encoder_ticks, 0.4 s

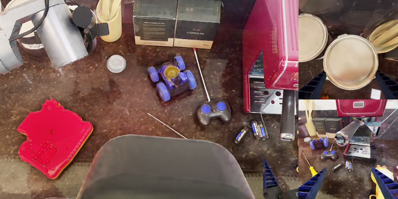R joints 66 -45 -12 -137 6 -17 -46, 238 -314 124, 92 27 -28, 28 -96 -1, 103. L joints -74 60 -57 -103 55 84 16, 512 203 141, 52 12 -85, 22 -98 0, 101. Camera 61 -13 931, 34 2 -94, 7 -100 0
2794,1532,1907,488,2113,1859,1528,103,1203,2725,1397,882,2678,3005,2229,101

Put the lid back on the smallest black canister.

2794,1532,1907,488,2113,1859,1528,103,1231,2707,1375,905,2644,2972,2223,94
